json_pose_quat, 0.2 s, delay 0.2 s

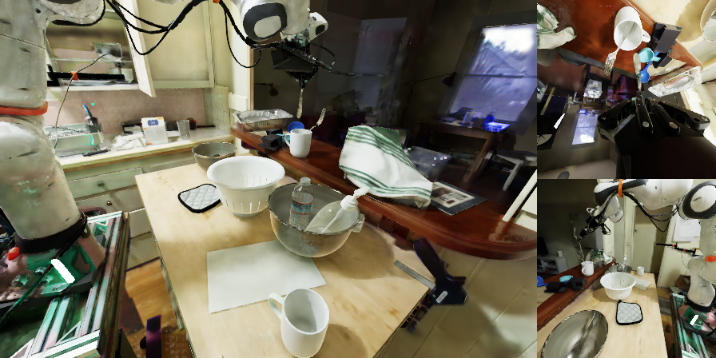R 768 127 427, 52 45 -73, -63 78 3, 8. Camera 282 -588 473, 40 79 -46, 90 -43 3
{"arm": {"position": [0.768, 0.127, 0.427], "rotation": [0.342, -0.306, 0.878, 0.135], "gripper": 0.008}}

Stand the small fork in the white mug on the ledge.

{"arm": {"position": [0.795, 0.127, 0.399], "rotation": [0.345, -0.319, 0.874, 0.125], "gripper": 0.000}}
